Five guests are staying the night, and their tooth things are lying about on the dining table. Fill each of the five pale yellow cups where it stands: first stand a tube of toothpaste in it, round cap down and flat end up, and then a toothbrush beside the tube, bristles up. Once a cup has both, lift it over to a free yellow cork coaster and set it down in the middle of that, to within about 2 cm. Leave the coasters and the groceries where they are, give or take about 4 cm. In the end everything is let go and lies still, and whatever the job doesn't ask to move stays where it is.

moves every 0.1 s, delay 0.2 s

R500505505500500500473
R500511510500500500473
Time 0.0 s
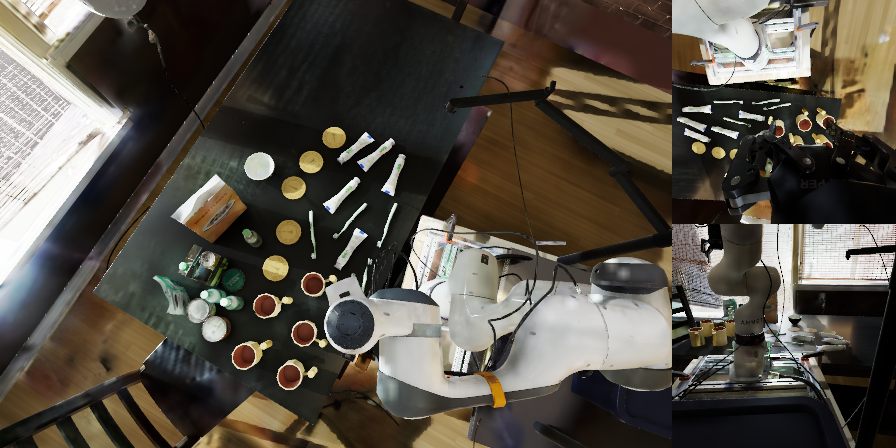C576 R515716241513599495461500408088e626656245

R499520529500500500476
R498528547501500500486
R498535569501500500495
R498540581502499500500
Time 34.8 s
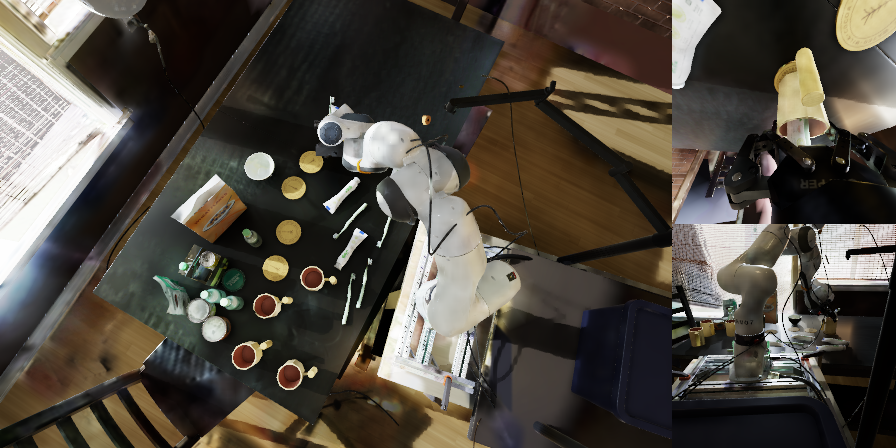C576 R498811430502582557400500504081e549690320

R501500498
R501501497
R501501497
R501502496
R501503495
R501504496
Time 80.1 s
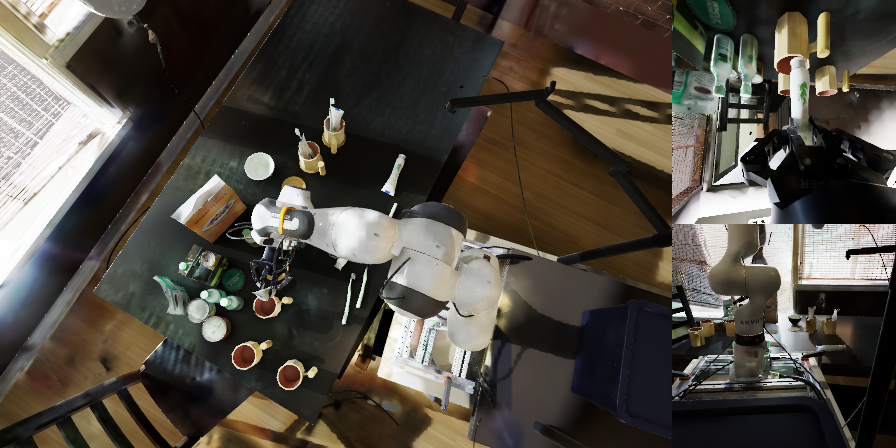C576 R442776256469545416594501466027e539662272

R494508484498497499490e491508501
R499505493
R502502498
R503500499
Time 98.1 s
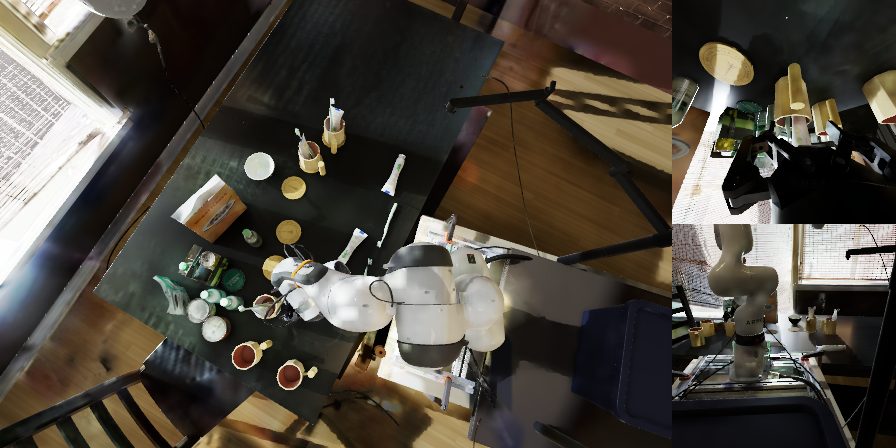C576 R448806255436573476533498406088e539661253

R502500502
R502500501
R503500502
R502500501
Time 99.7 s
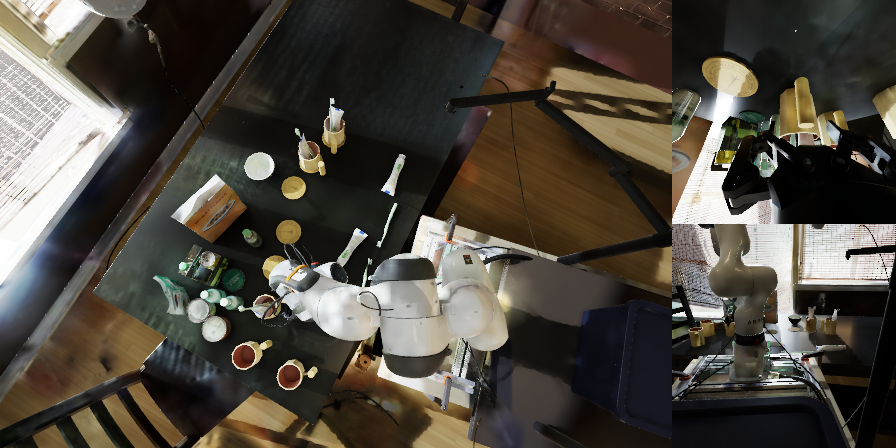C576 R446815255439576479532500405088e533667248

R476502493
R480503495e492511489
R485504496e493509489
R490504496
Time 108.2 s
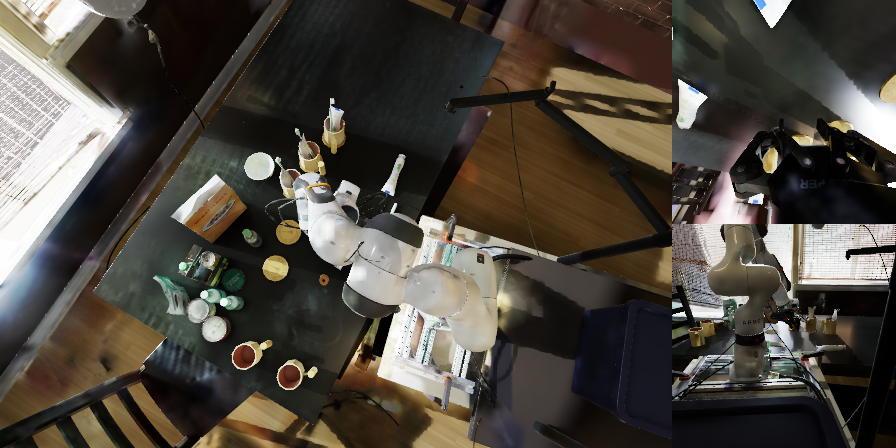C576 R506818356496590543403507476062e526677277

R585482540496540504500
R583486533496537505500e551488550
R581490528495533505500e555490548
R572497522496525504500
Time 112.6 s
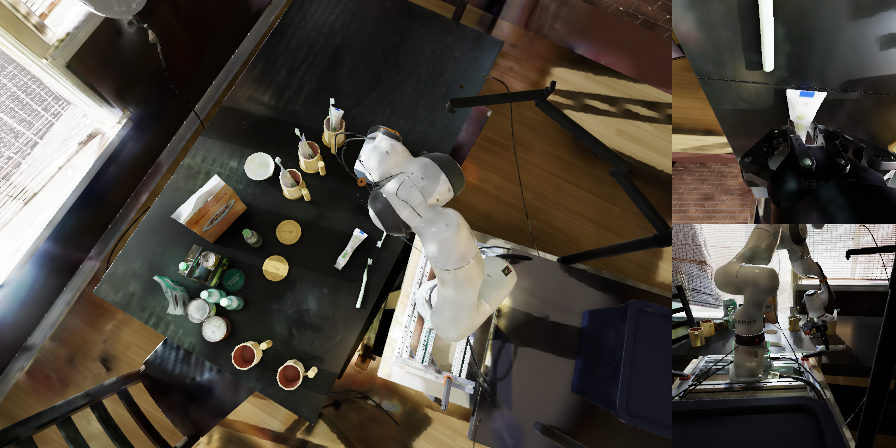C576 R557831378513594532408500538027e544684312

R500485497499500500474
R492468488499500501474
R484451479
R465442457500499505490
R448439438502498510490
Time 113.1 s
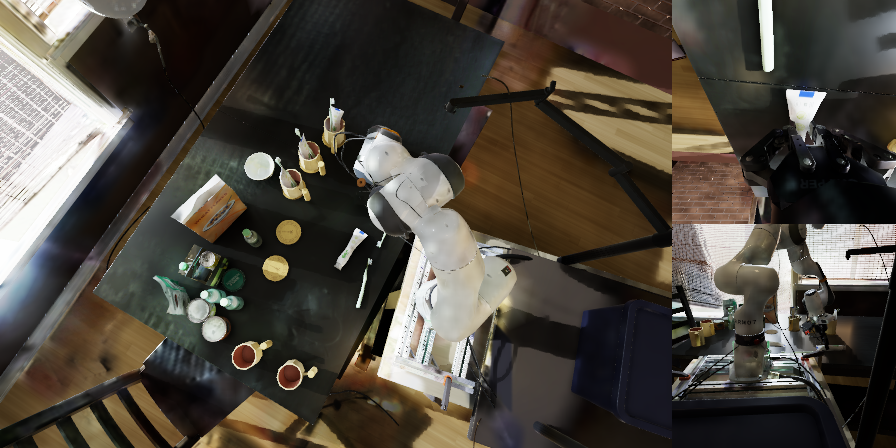C576 R556829377514594531408501539027e543681309

R437442420502498516490
R432448410502497522490
R431454406500497529490
R435456406499497534490e551440425
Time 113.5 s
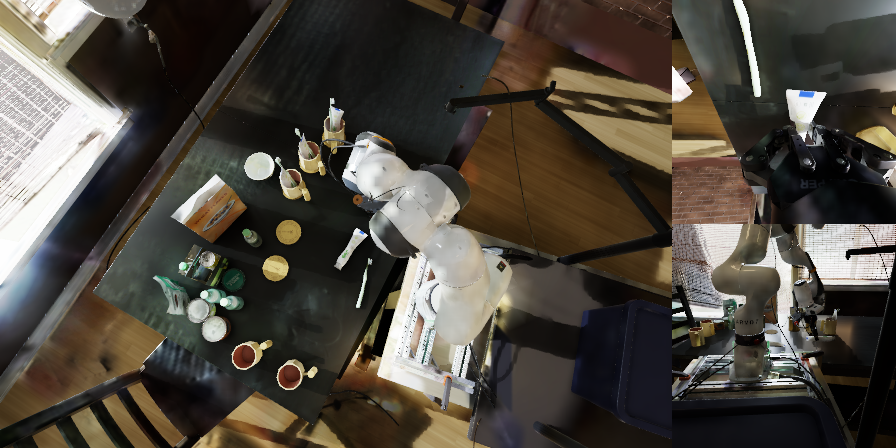C576 R538816360504594533408490538027e543669294

R439456409495497536490e565445439
R437456408492497537490e573452450
R433457402487495537490
R434457403485494535490
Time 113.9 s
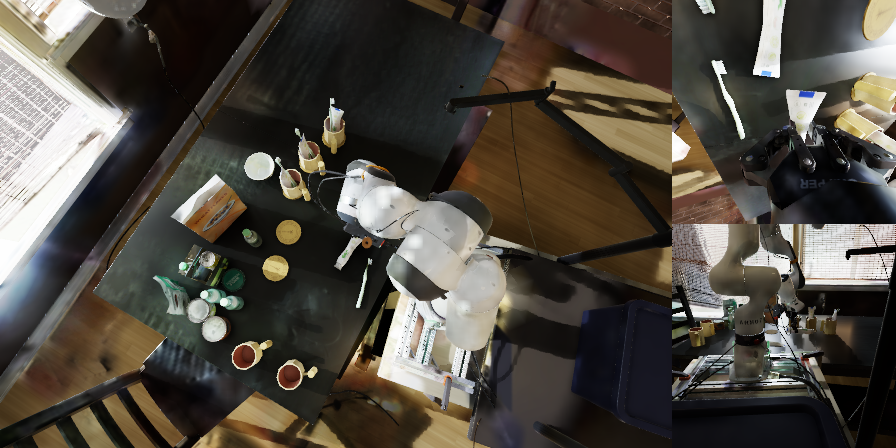C576 R517808336474591532415463537027e550657277

R436457407481494532490
R437457408479494529490
R437459408475494525490
R437461407473494522490
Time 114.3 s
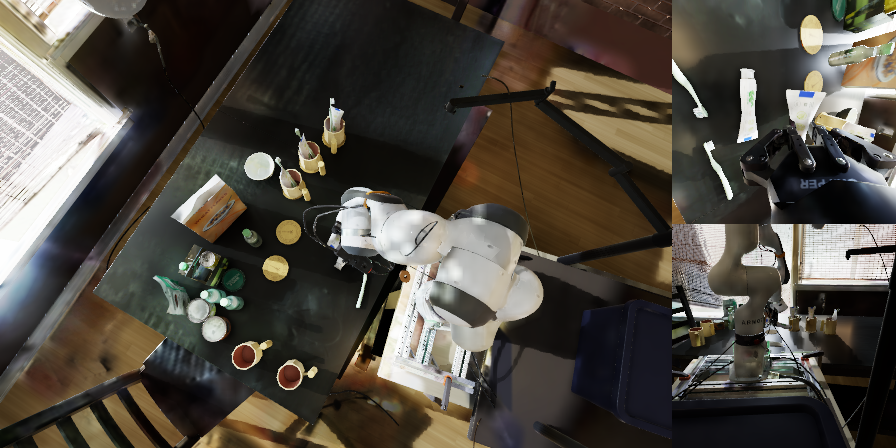C576 R495800310445582516429444543027e562650268

R438463408470494517490
R440465409468494514490
R440467410466494509490
R438468412464495506490
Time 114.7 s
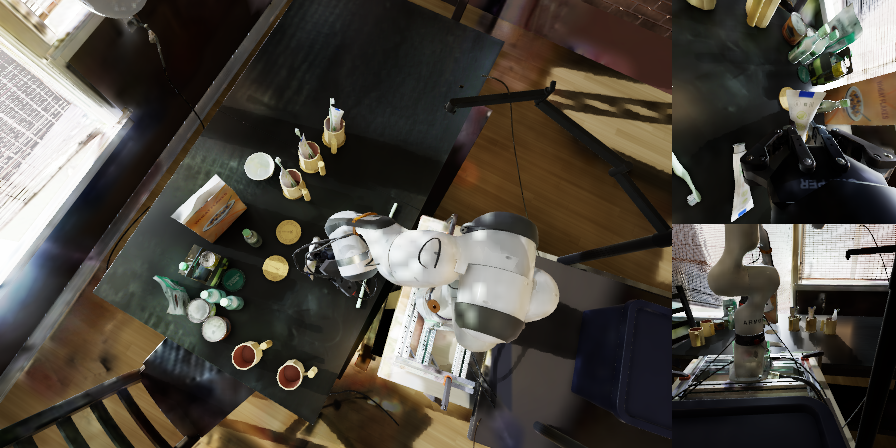C576 R474791283429570490438445557027e566648263

R437472413463495502490
R436477414462494499490
R436483414464494496490
R435487414467494494490
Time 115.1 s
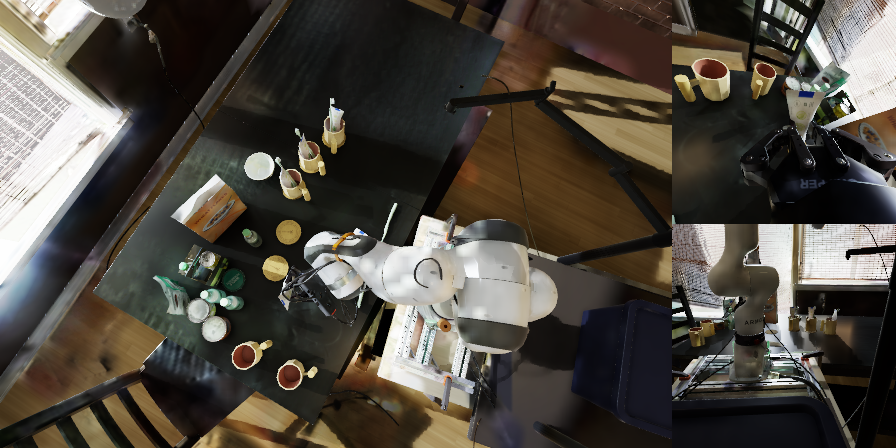C576 R455781256426556463439466571027e562649260

R434491414473494493490
R433493412478494493490
R438498419485496494490
R442501426490497496490
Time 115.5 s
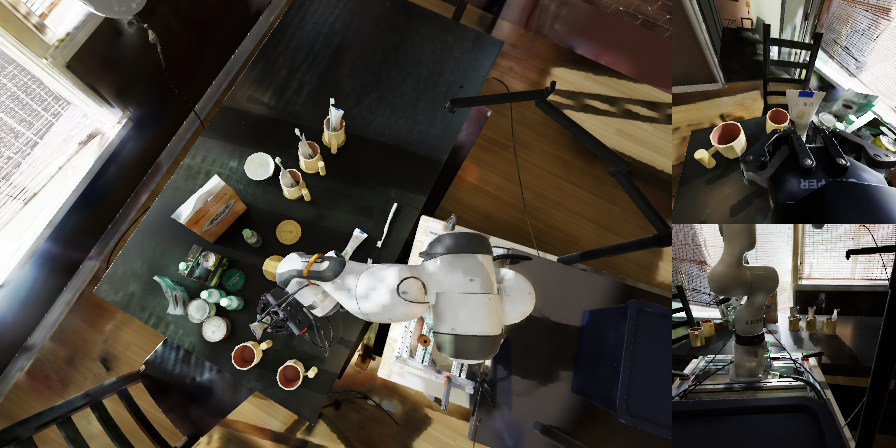C576 R436776230430544444435491575027e551654255

R455507448495499497490
R466511466498501497490
R479509484
R487503494
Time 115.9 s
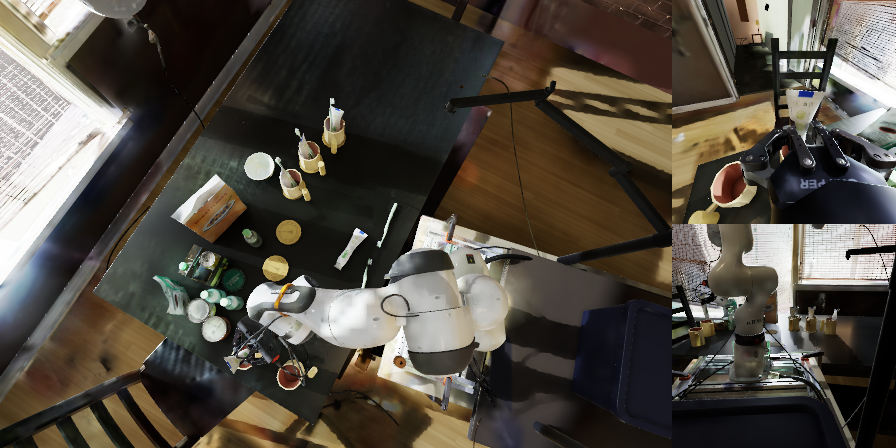C576 R423778210433541438432500573027e540660250

R492498499
R495494500
R496492500
R497493500
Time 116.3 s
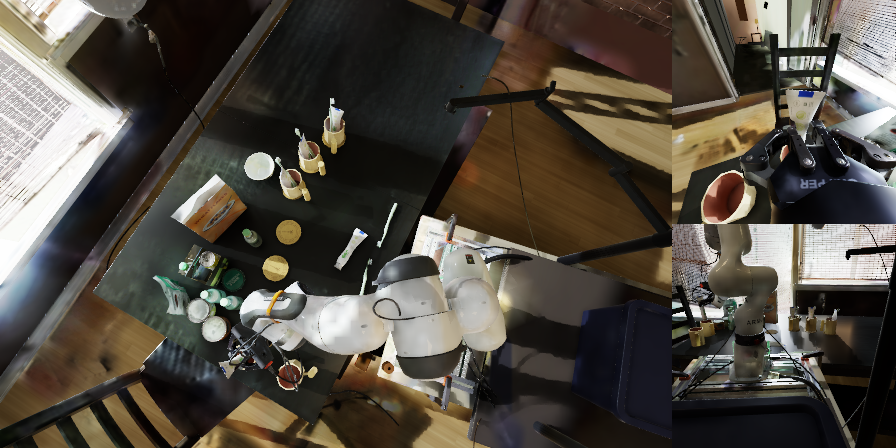C576 R421780209433542438432500574027e537663248

R498493499
R500494499
R501495501
R502496502
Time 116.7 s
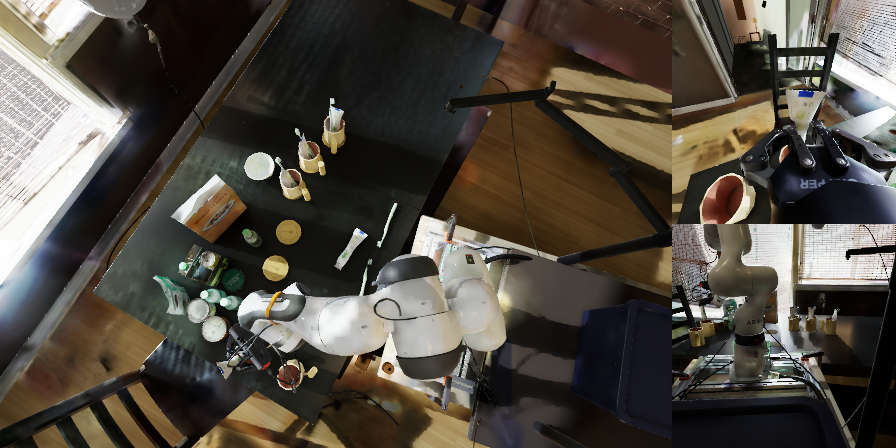C576 R419780208433543439433501574027e537663248

R502497502
R503497502
R504499500
R504500500
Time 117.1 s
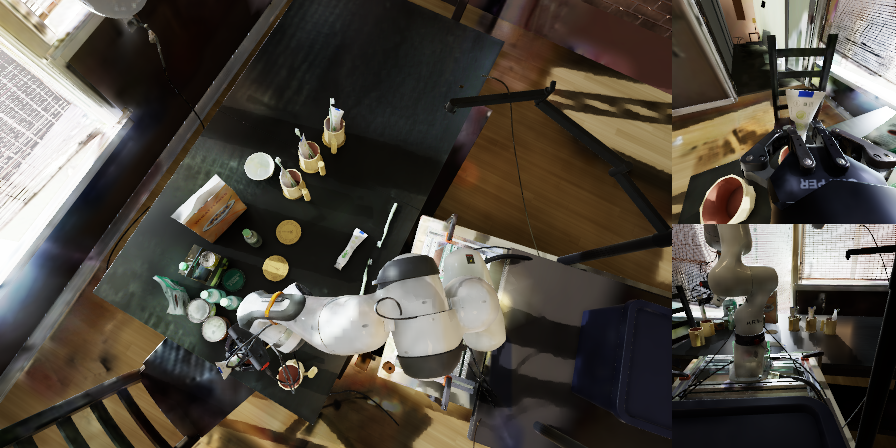C576 R419779209433542439434501575027e537663248

R504501499
R504501500
R503500500
hold
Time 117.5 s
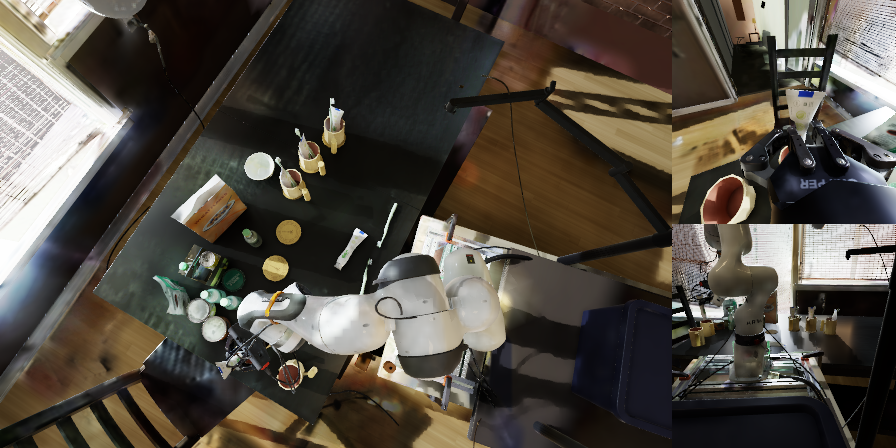C576 R420779209433542439434501575027e537662249

hold
hold
hold
hold
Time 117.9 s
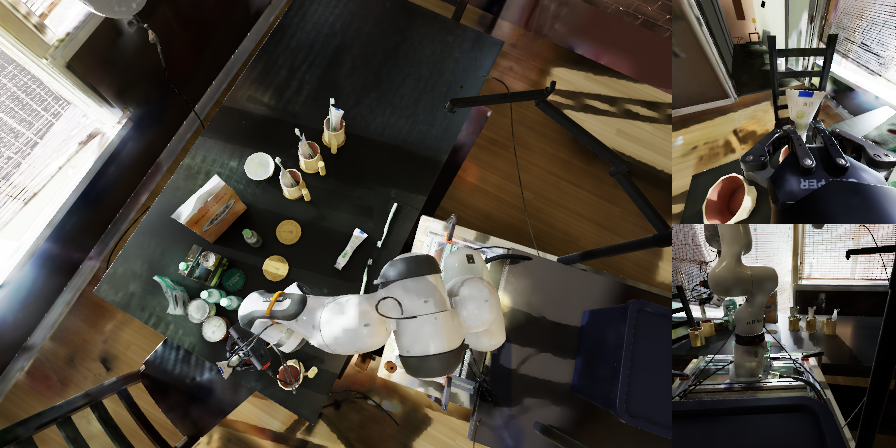C576 R420778209433542439433501575027e538662249

hold
R499505500
R499510501500499501490
R498524500499499502490
R496538499499499503490
R493553498499500503490
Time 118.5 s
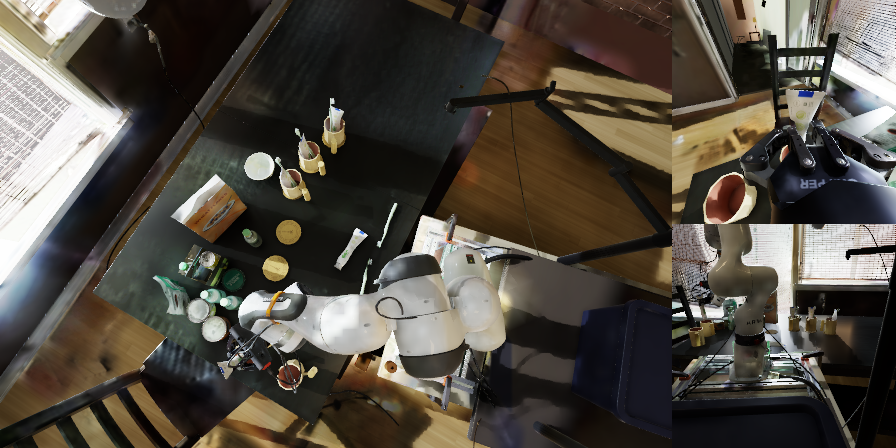C576 R421779209433543439433501574027e536663249

R490564498499501503490
R487562498499501503490
R484557498500501503490
R482543500500501503490
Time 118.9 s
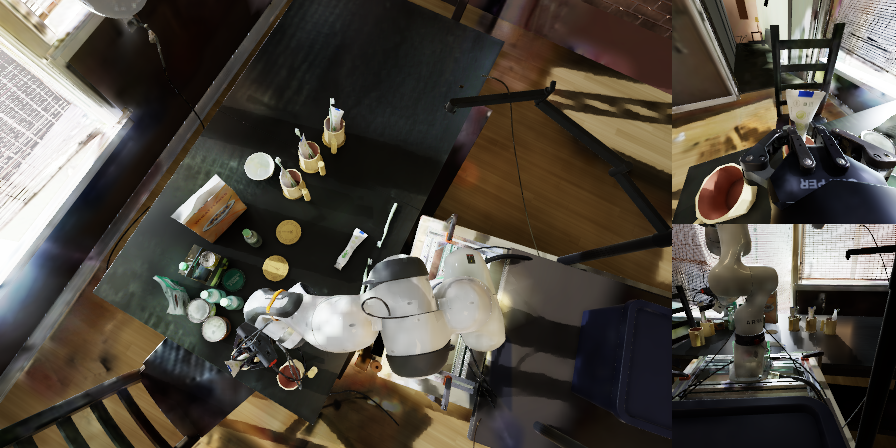C576 R423794208434543438432502573027e531668248

R482531500500502504490
R483518501500502504490
R485510501500502504490
R487506501500502504532
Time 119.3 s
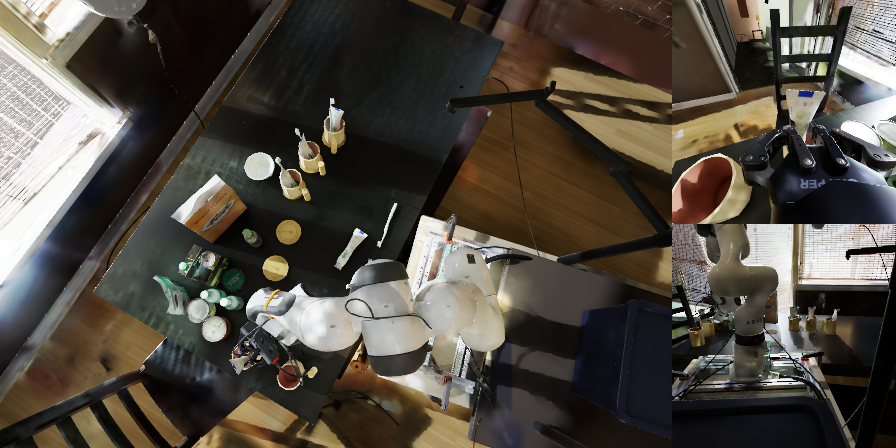C576 R422804208435543437432502573027e525675247

R488505501500502504532
R488506501500502503532
R491507501500501502523
R499505505500501501514
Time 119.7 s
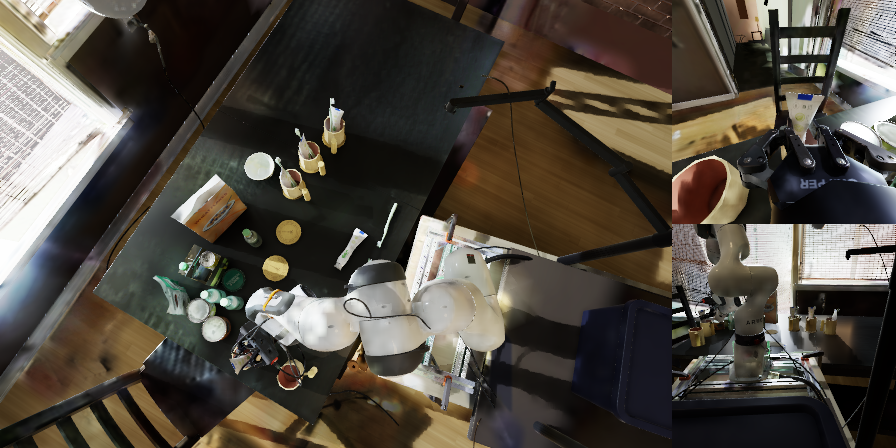C576 R420803208433541438432501574045e524676247

R506502510
R523496521
R538489531
R560486542499499500500
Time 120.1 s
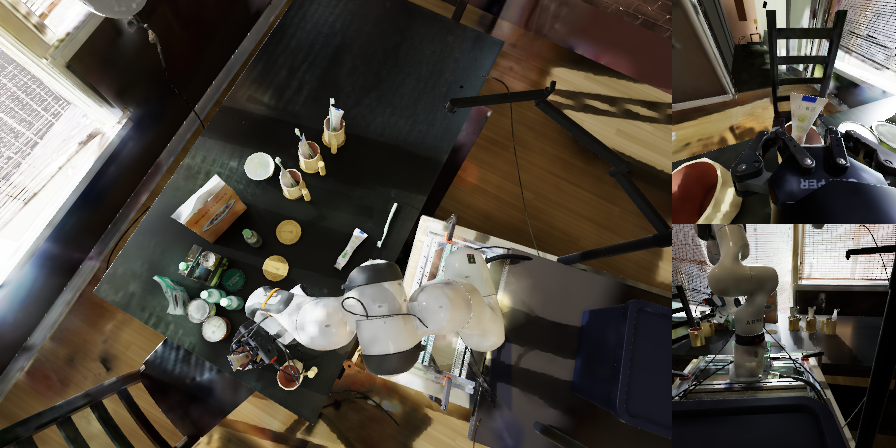C576 R419805210432540439433500574059e523677248

R578482549
R589485553499497499476
R594488553498496499476
R591498553502491496479
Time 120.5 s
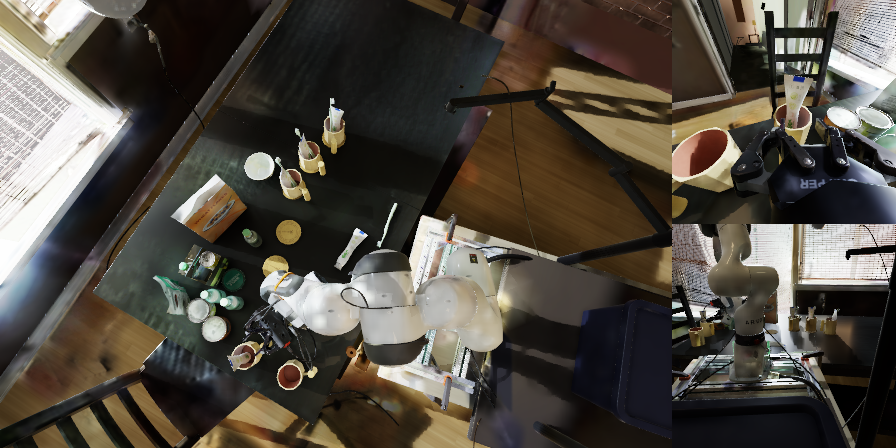C576 R433806224431540439434500575056e526673254

R587507553507487493489
R578518553512484490500
R570525553515482489500
R568530553519481487500
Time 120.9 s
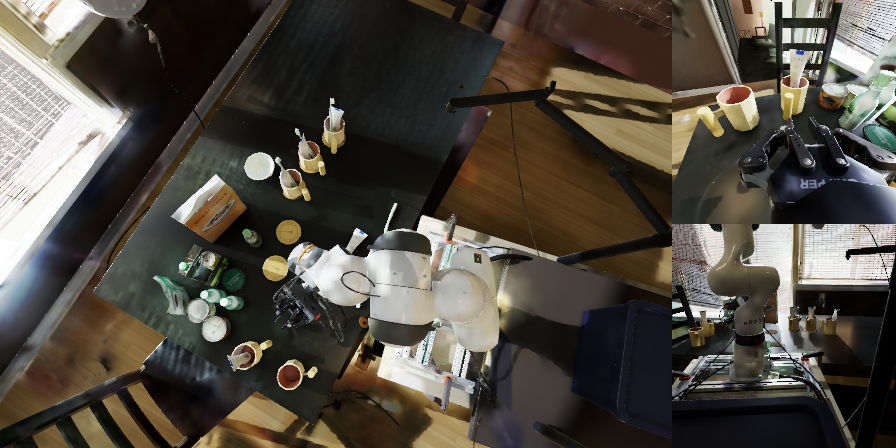C576 R457810243439547436427499568035e530668262

R568534554522480486500
R575528551524481485500
R582522548525481485500
R590506540525482484500
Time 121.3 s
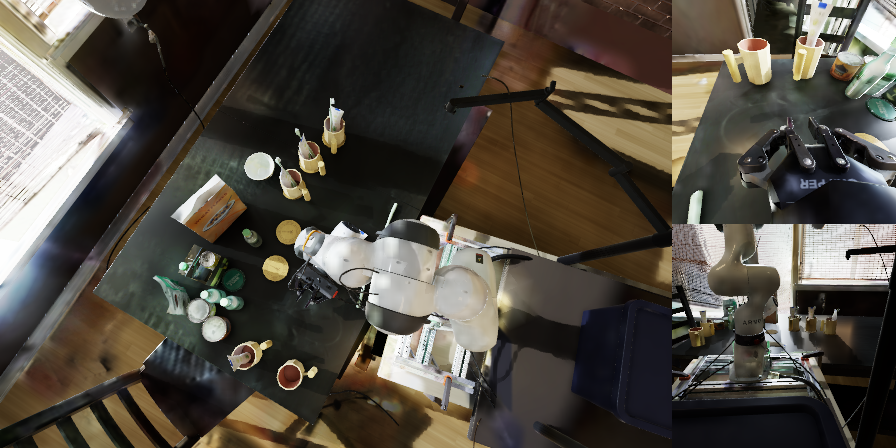C576 R475820260458566438415496553035e532667266

R595491532526482485500
R594475521523485487500
R593465514519488490500
R584464507512493493500
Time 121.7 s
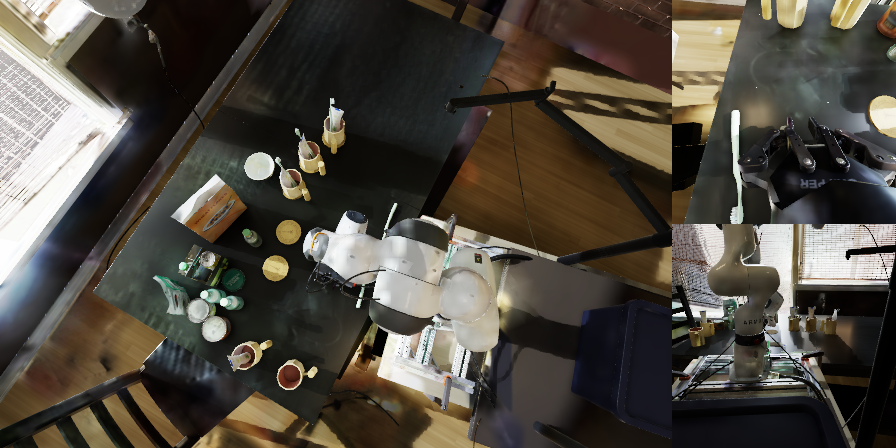C576 R500826274480585452407499536035e537663265

R575467503507497497500
R556478499503500499500
R540489497
R524494496
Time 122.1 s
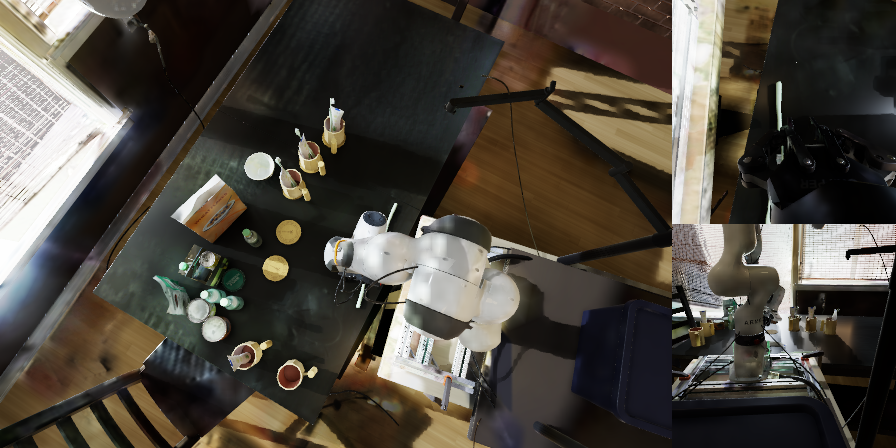C576 R521819278489591460405501530035e550654265

R514496499
R509496500
R507495501
R507495501
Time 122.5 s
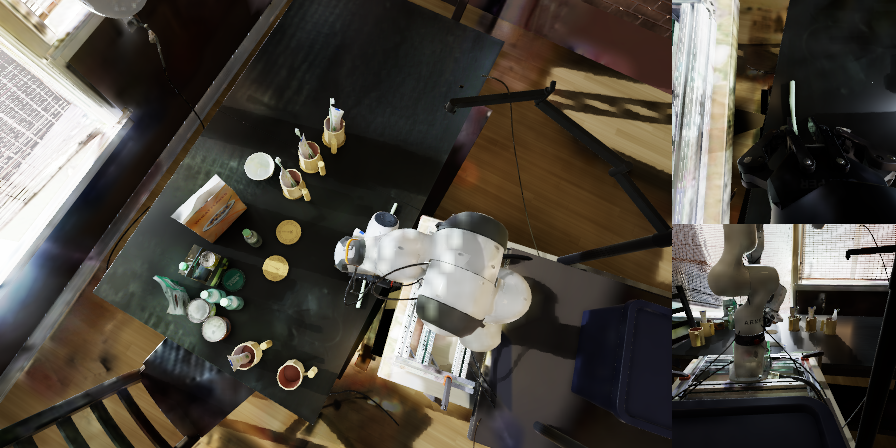C576 R525819277489591459405502530035e554652266

R507495501
R506495500
R503495500
R501496499
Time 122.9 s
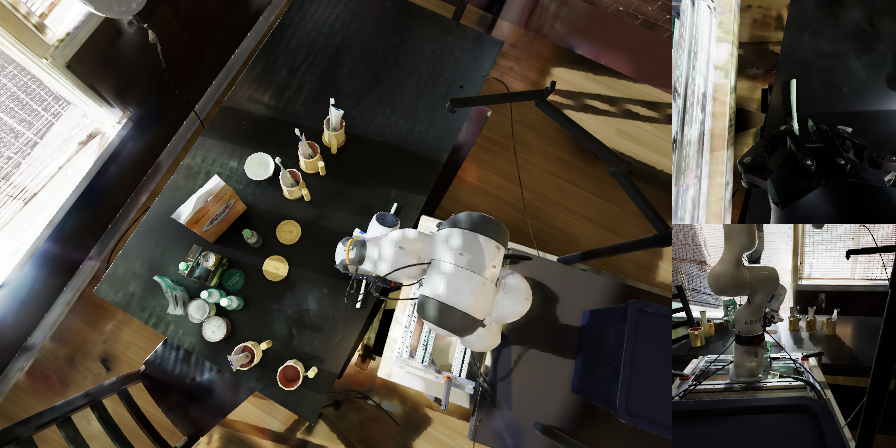C576 R527819277489591461405502530035e555652266

R500497500
hold
hold
hold
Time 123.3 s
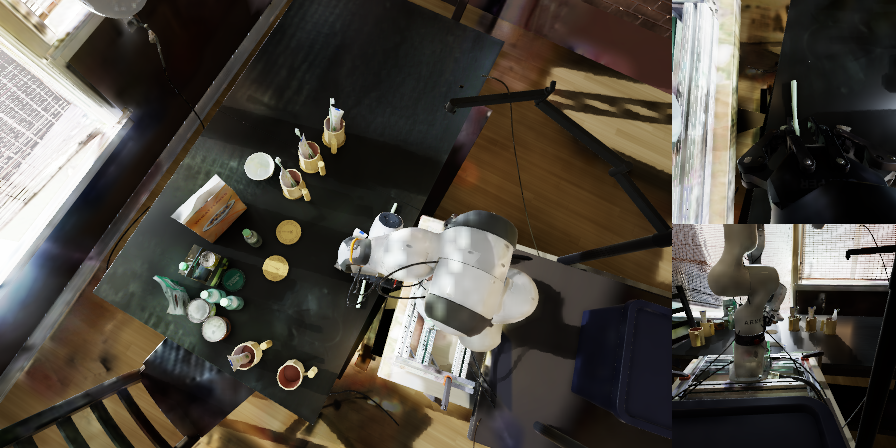C576 R527817277487591461405500530035e557651266

R501502500
hold
hold
hold
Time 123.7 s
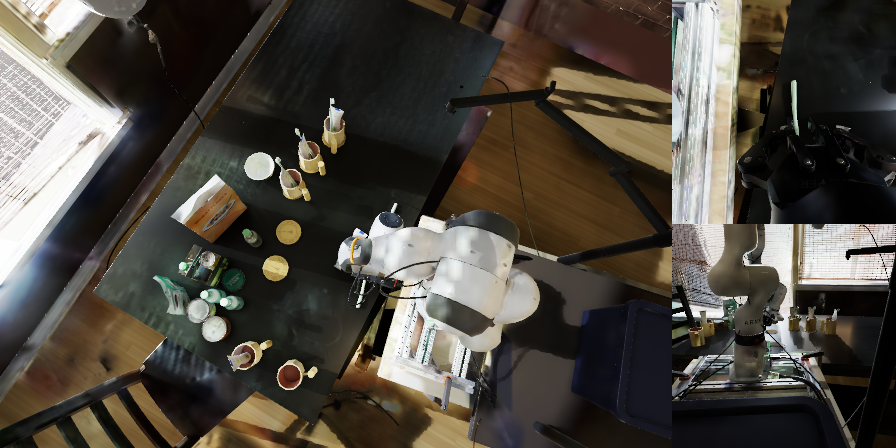C576 R527817277488591461405500530035e557651266

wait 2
R500506501
R501511501
R500523501
R498534501
R496540501
R495543500
R495537501
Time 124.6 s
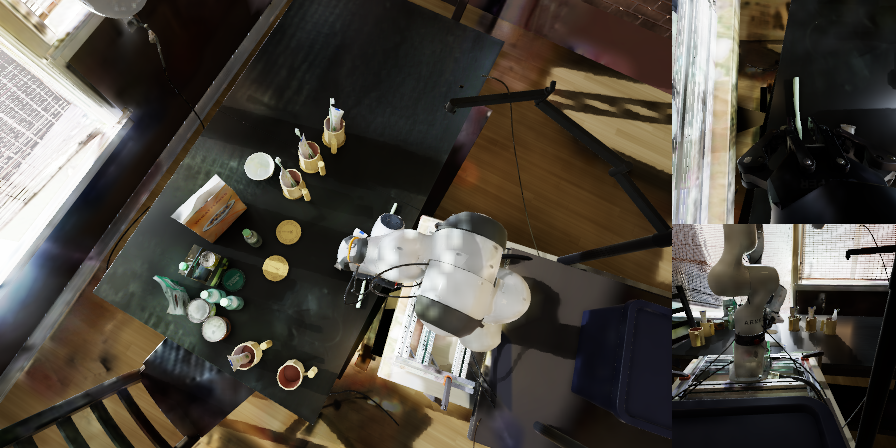C576 R528822277488592462405500530035e550655265

R494530501
R493520501
R491512500498500503500
R491507499498500503500
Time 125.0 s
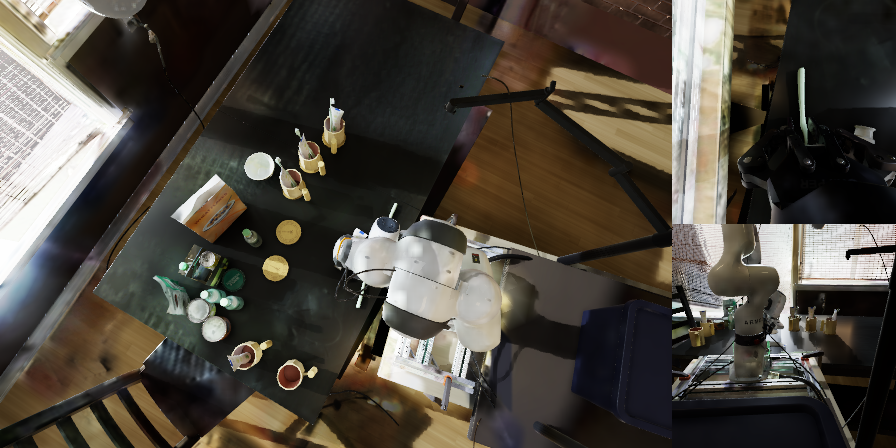C576 R530830277491592462404503529035e539661264

R490505498498501503500
R491504497498501503500
R492504497498501503500
R494504498499501503466
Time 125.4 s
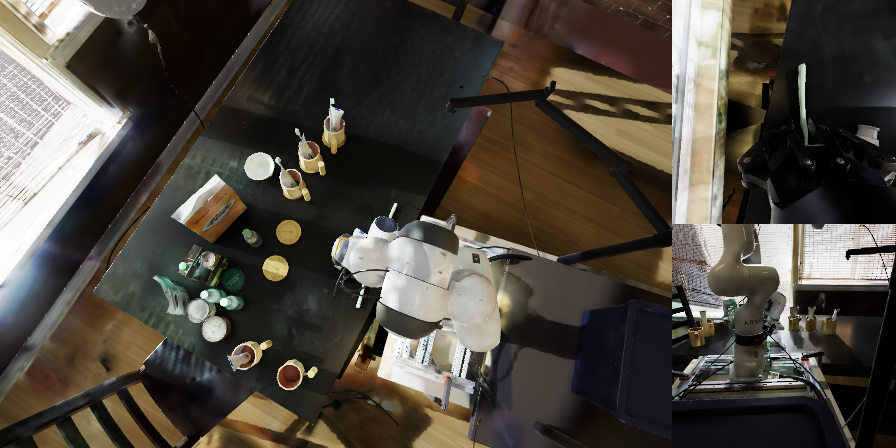C576 R529831278491592462404502528035e537663264

R496504499499501502466
R498503499500500501469
R499501500500500500479
R500500500500500500489
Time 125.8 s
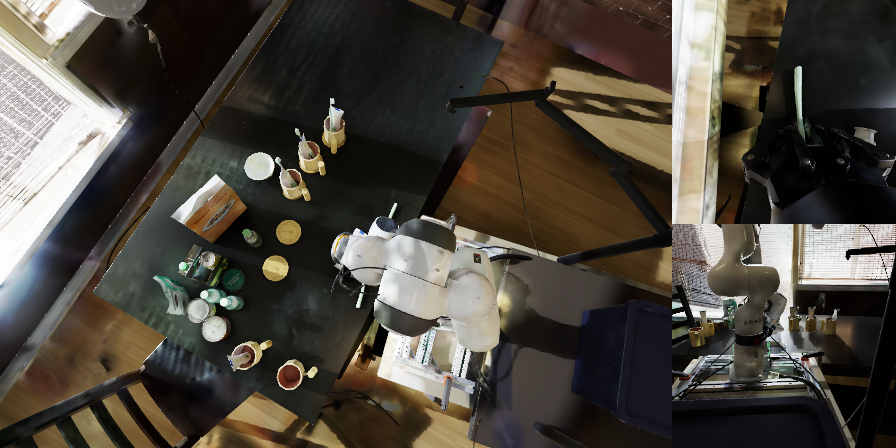C576 R527832277488591461404500529012e536663265

R500500499500500500489
R500492499500500500489
R499484499
R490467498
R482451496500499501490
R458442491501493506490
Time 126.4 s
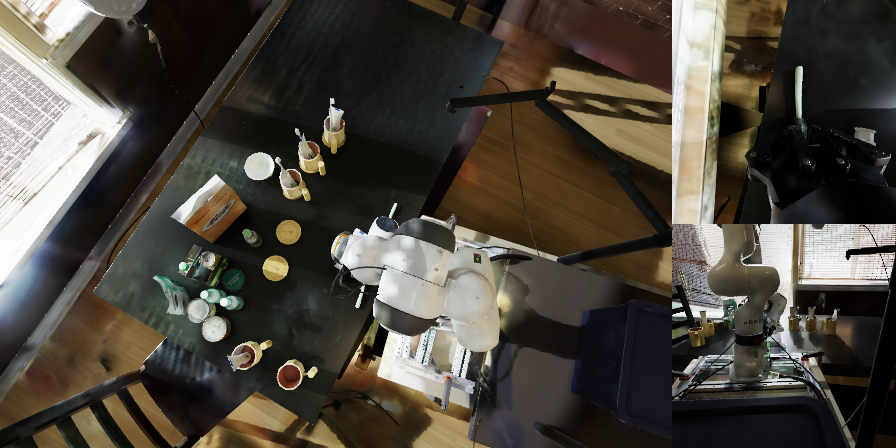C576 R527831277489591460404500528011e539662265

R438440484502487512490
R426444478503476520490
R421451478504468526490
R424459479507462532490
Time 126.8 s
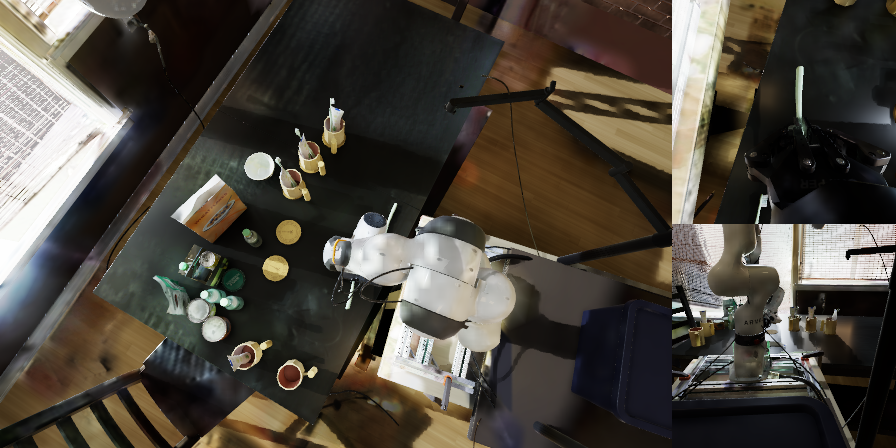C576 R510818275484589458402490516011e548655264

R427464479508460536490
R432467478510460538490
R434468477512460539490
R438468476515460538490
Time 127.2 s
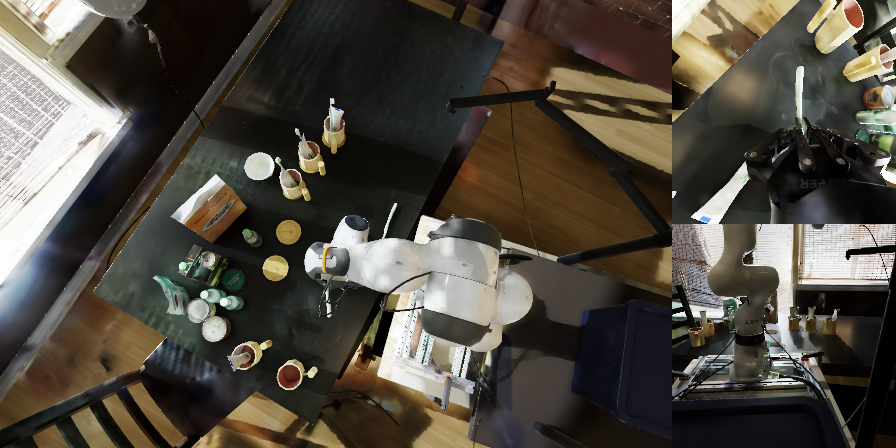C576 R486807269470585456413457476011e553652262

R440467474516459538490
R444467471517458536490
R447466470518457534490
R450466467518456533490
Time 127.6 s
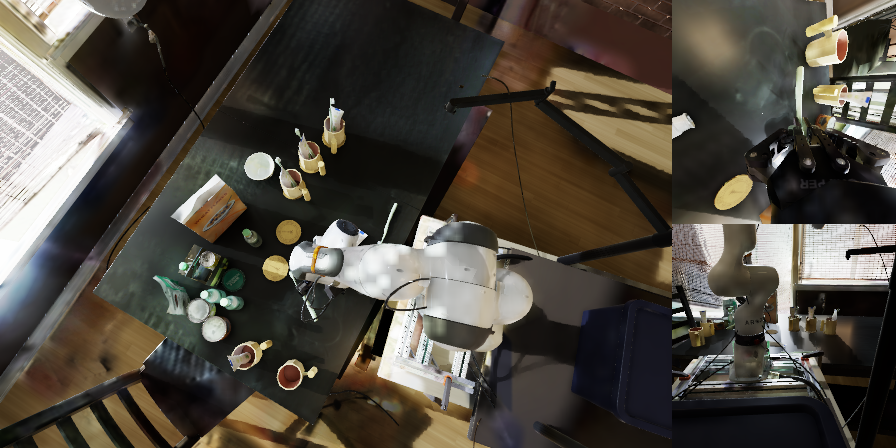C576 R467798261457577452454436439011e553653260

R453465464517455532490
R456466461516454532490
R458467459515453532490
R458469454514454534490
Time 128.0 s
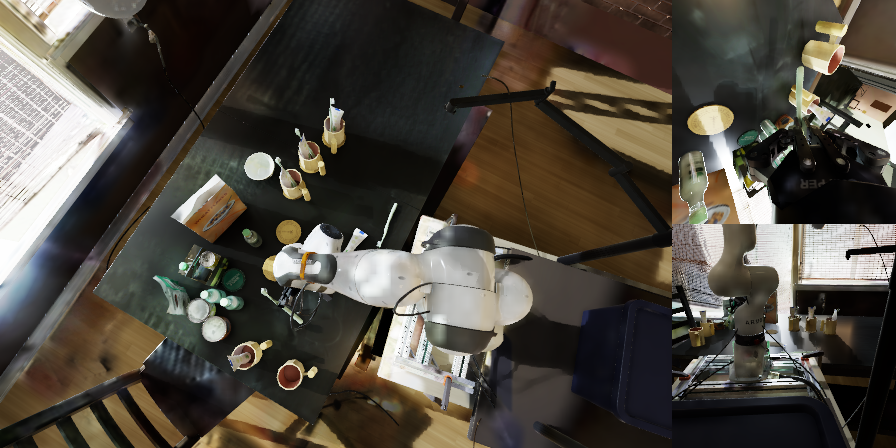C576 R452786251454569444509441420011e552653259

R458471450512456536490
R453478443510461536490
R449484437509466536490
R448497439506476528490
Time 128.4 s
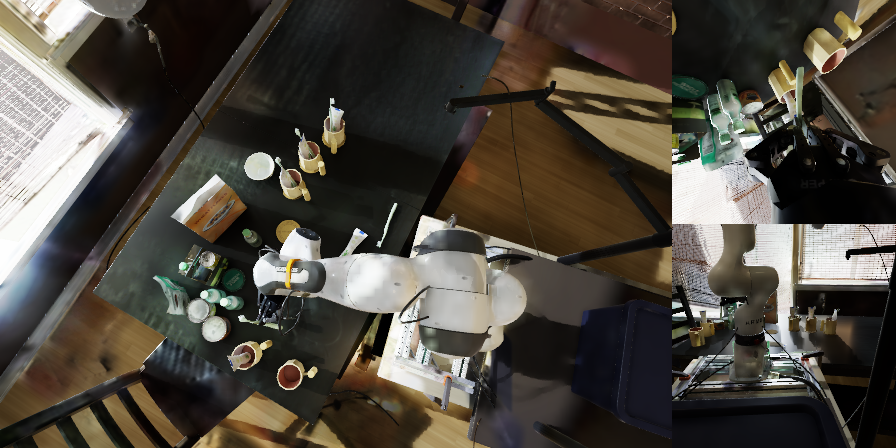C576 R439776236457559432562464430011e548655257

R450508442504483521490
R463517458503490512490e465525490
R474521473502494506490e471522494
R484515488502497503490
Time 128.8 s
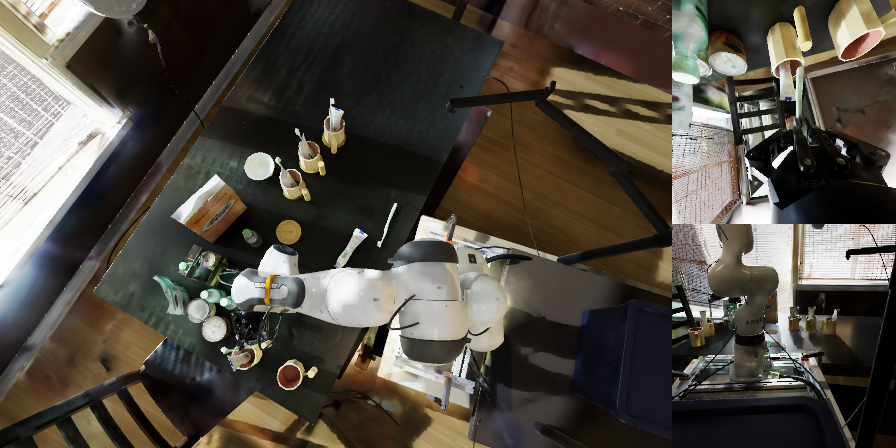C576 R425776218458550424582485445011e538661254

R489507498
R493500501
R496496501
R498495499
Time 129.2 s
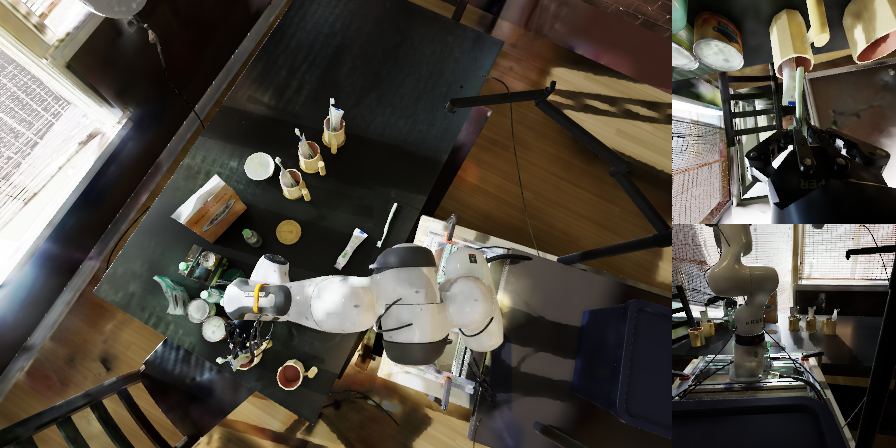C576 R423780216459550424583486446011e534665253

R499496499
R500498499
hold
R502499500
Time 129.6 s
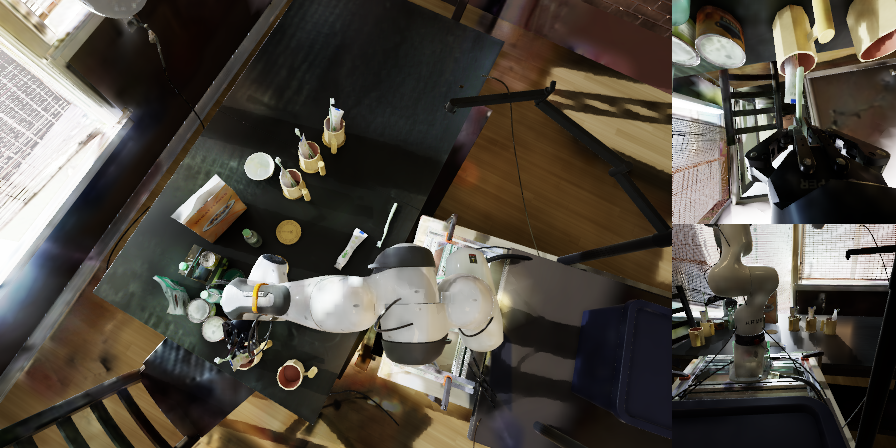C576 R421779216458550424583487446011e533665253

R503499501
R503498500
R503498500
R503499500
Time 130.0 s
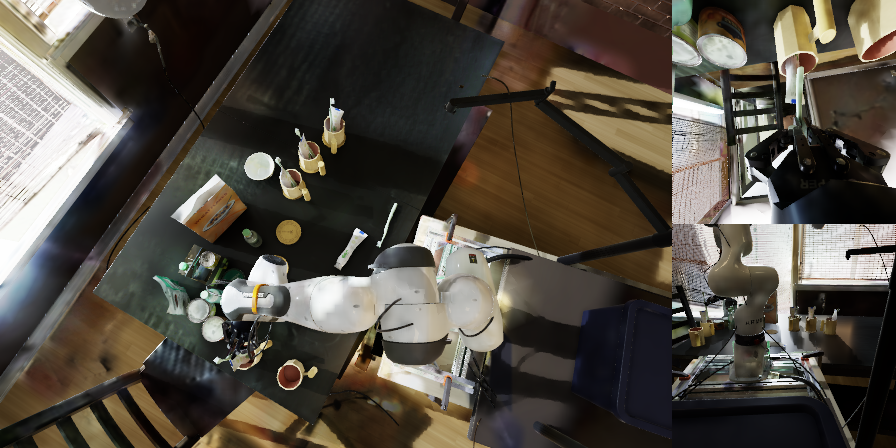C576 R421779216458550424583488446011e533665253

R503500500
R504501500
R504501500
R504501500
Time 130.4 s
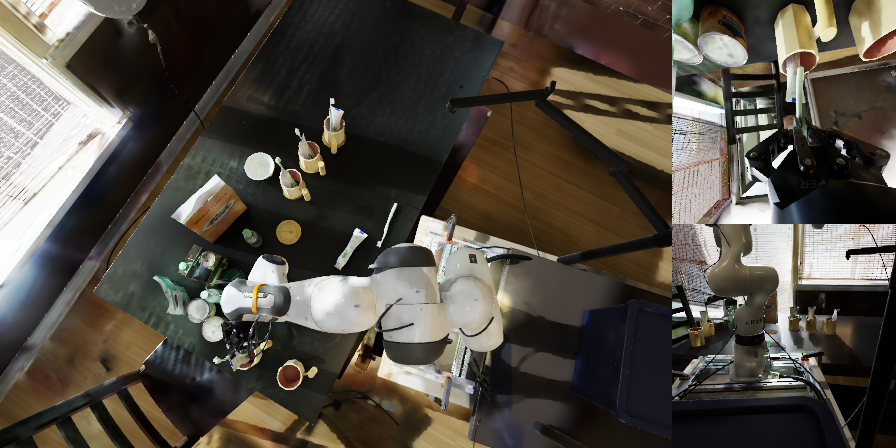C576 R421779216458550425583488446011e534665253

R503500500
hold
hold
hold
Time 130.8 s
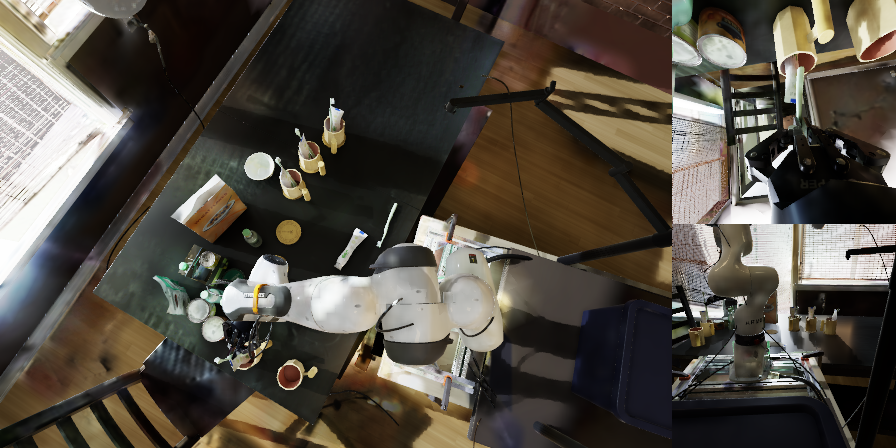C576 R422779216458551424583488446011e534665253

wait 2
R498505501500500501490
R498509501501499501490
R497522502502498503490
R496535502503497505490
R494550503502497505490
R491561503500499503490
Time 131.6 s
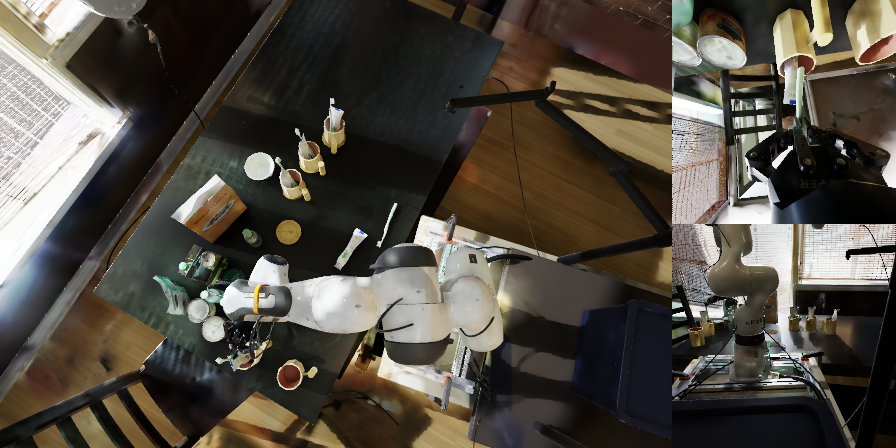C576 R423781216459552425585490447011e533666253

R488560503
R484554502498501503490
R483540501497501503490
R483527501497501503490
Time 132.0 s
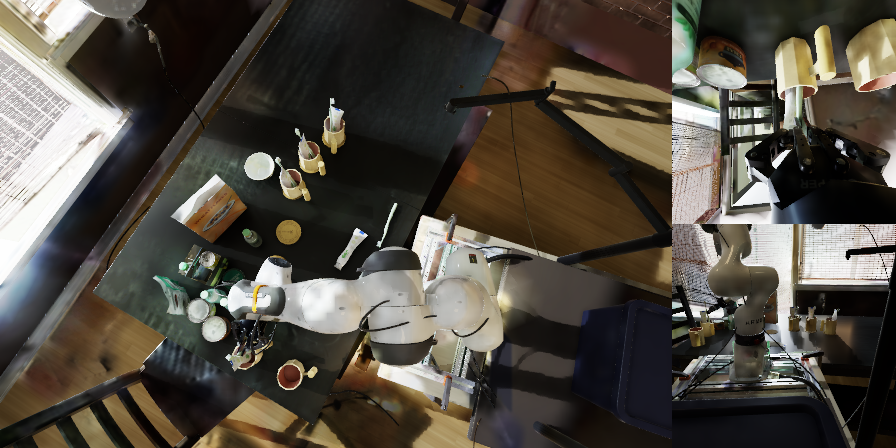C576 R425797217460554426585492449011e527672252

R484515500496501503490
R484506500496501504490
R485503500496501504522
R486502500496501504522
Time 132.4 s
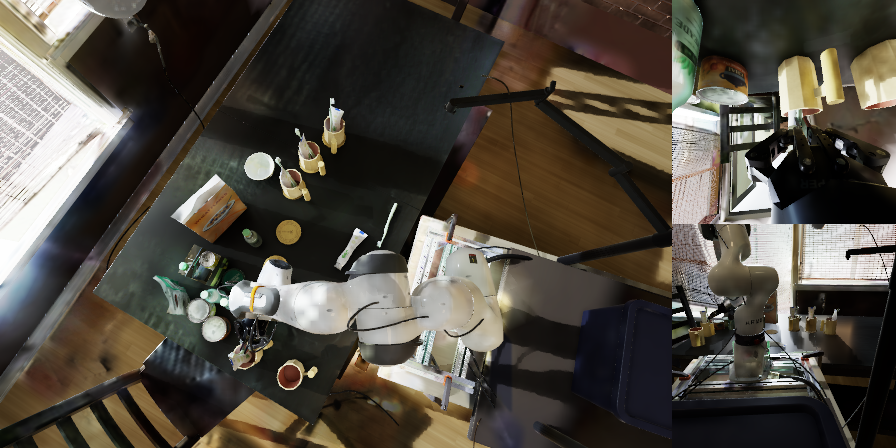C576 R425804217461555426586492449011e523676252

R487502499496501503522
R488503499495501503512
R493502505496501502500
R500500511497500502500
